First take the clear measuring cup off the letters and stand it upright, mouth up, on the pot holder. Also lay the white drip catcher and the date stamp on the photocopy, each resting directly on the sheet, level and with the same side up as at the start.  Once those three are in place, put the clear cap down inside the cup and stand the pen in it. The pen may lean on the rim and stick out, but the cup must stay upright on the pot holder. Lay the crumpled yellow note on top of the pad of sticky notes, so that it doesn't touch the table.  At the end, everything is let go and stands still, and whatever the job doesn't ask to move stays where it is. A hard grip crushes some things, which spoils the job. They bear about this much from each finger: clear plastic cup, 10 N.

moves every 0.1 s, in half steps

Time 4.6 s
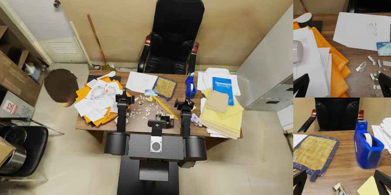C563 R581794401506536593600504492099e584804283 L466793408505561579600501494100e449803304

L494500502500496500500e502500504
L479502509498486496500e507500510
L461504520494474494500e513500523
L444500531493462490500e520498541
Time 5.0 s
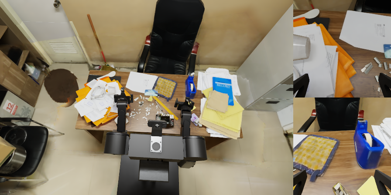C563 R581794401506536593600504492099e584804283 L462794409499563578600500502100e449803305

L432498540495454484500e529496552
L426502534491446482500e533494558
L426506530491440479500e538490564
L438502528494438472500e540486570
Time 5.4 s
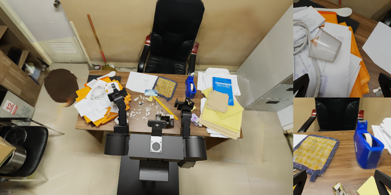C563 R581794401506536593600504492099e584804283 L447793415477567570591490540100e455802315

L445506521492438468500e542482572
L457506517494438468500e542478574
L469504514496438466500e544474574
L487504513498444466500e544472570
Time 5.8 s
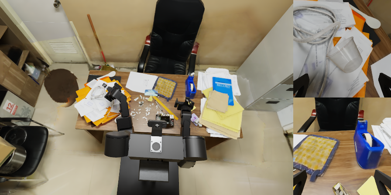C563 R581794401506536593600504492099e584804283 L436792416464576554559474576100e462798329

L499500512500448466500e542468566
L511498511500452468500e538468560
L517496513502458470500e535468554
L521496515504466474500e533470546
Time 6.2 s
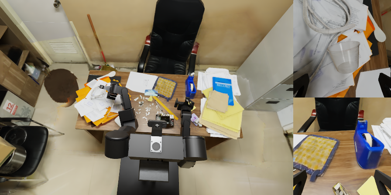C563 R581794401506536593600504492099e584804283 L435791418464584542517462591100e469792342

L521496513503472480500e528474536
L521498511501480484500e522480529
L515500509499488490500e515486519
L508502504500494496500e511494509
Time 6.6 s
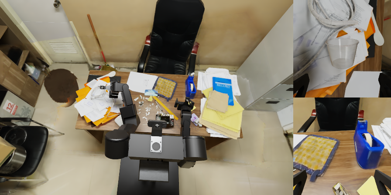C563 R581794401506536593600504492099e584804283 L437790419466586539503460591100e472789347

L506504502
L508504502
L508504502
L508502502
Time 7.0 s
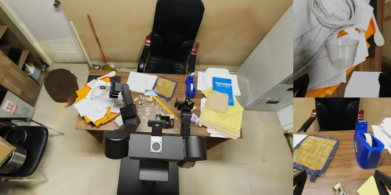C563 R581794401506536593600504492099e584804283 L438790419466586539502460592100e472789347

L506502502
hold
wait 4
L496512506492500498500
L491522513486498499500
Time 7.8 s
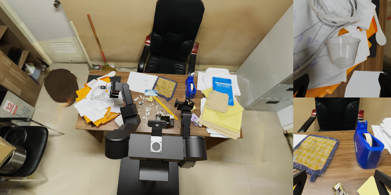C563 R581794401506536593600504492099e584804283 L438791419467587537501461592100e473788347

L482548527472496498500e514466541
L472570536458496498500e505450558
L486574531457496490500
L487566519460498494500
